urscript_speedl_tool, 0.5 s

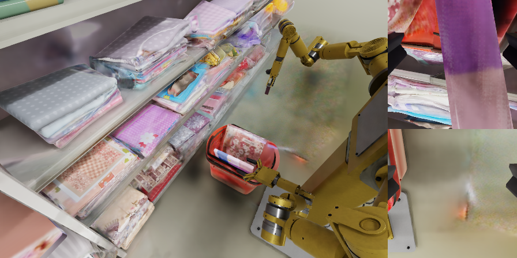R 498 755 1030, 2 100 1, 54 -2 84, 91. L 288 986 601, -57 46 69, -70 18 -69, 85. Camera 1337, 0 74 67, 100 0 0

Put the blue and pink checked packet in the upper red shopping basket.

speedl(in_tool([0.000, 0.000, 0.000, 0.00, 0.00, 0.00]), a=5) # right
rq_move(0) # right
speedl(in_tool([-0.054, 0.011, -0.061, -0.02, 0.07, -0.01]), a=5) # left
rq_move(14) # left
